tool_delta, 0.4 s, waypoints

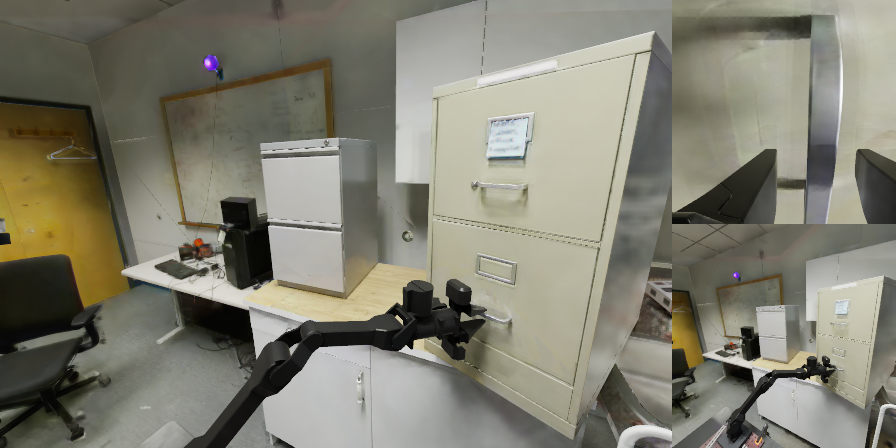R 338 394 604, 97 4 25, 4 -100 2, 28. Camera 614, -1 24 97, 100 5 0

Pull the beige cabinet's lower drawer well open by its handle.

R500500510500500500498
